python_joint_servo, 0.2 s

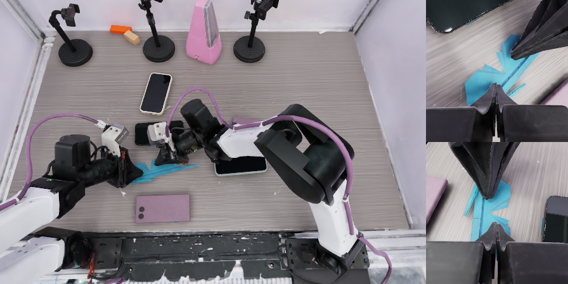R joints 46 127 66 23 -55 -31, 237 133 23, -29 89 -34, 95 30 -2, 1. L joints -9 67 13 5 30 -2, 210 187 21, 47 -58 -67, -42 -81 40, 0. Camera 15 -13 709, 38 -1 -92, 0 -100 1
right.servo_j([0.803, 2.216, 1.160, 0.406, -0.962, -0.541])
right.gripper.move(0.001)
left.servo_j([-0.150, 1.175, 0.225, 0.083, 0.526, -0.031])
left.gripper.move(0.000)

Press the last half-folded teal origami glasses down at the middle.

right.servo_j([0.794, 2.058, 1.181, 0.256, -0.946, -0.572])
right.gripper.move(0.012)
left.servo_j([-0.154, 1.186, 0.230, 0.085, 0.455, -0.033])
